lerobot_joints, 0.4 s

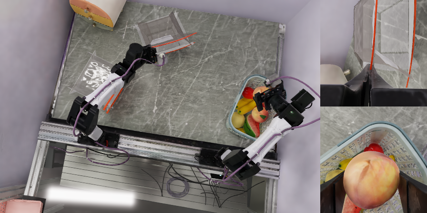R joints -36 80 81 -66 -47 -66, 298 -399 243, 67 41 -62, 60 -79 13, 72. L joints -23 94 65 1 6 56, 456 118 181, 76 -46 -46, -63 -35 -70, 2. Camera -52 -11 1371, 19 3 -98, 17 -99 0
{"right_j1.pos": -36.5, "right_j2.pos": 79.9, "right_j3.pos": 81.1, "right_j4.pos": -65.8, "right_j5.pos": -46.9, "right_j6.pos": -66.1, "right_grip.pos": 78, "left_j1.pos": -23.3, "left_j2.pos": 94.5, "left_j3.pos": 65.4, "left_j4.pos": 1.3, "left_j5.pos": 6.4, "left_j6.pos": 55.8, "left_grip.pos": 2}

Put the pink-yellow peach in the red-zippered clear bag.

{"right_j1.pos": -25.9, "right_j2.pos": 79.0, "right_j3.pos": 90.4, "right_j4.pos": -66.6, "right_j5.pos": -44.7, "right_j6.pos": -49.5, "right_grip.pos": 70, "left_j1.pos": -23.3, "left_j2.pos": 94.5, "left_j3.pos": 65.4, "left_j4.pos": 1.3, "left_j5.pos": 6.4, "left_j6.pos": 55.8, "left_grip.pos": 0}
